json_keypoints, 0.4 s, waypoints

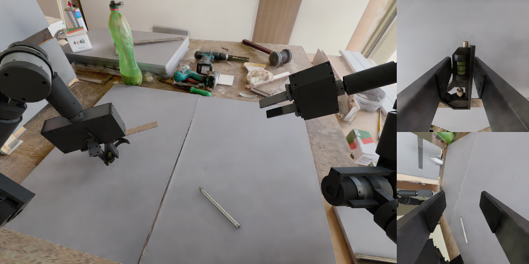R 552 -232 178, 27 80 -54, 13 -59 -80, 49. L 502 232 76, 5 -11 -99, -21 97 -12, 27. Base. Head -5 45. Camera 152 -6 526, 68 -5 -73, -7 -100 -1
{"right": {"points": [519.7, -327.5, 243.3, 547.2, -211.6, 205.6, 556.2, -252.5, 150.3]}, "left": {"points": [495.8, 245.0, 194.7, 496.6, 255.2, 72.8, 506.5, 209.1, 78.3]}, "base": [0.0, 0.0, 0.000], "head": [-0.089, 0.786]}

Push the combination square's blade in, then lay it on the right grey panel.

{"right": {"points": [522.3, -318.1, 256.3, 548.6, -199.2, 228.5, 556.4, -234.5, 170.1]}, "left": {"points": [501.7, 198.5, 234.4, 520.5, 162.2, 121.1, 531.0, 147.3, 129.4]}, "base": [-0.1, 0.1, -0.001], "head": [-0.088, 0.784]}
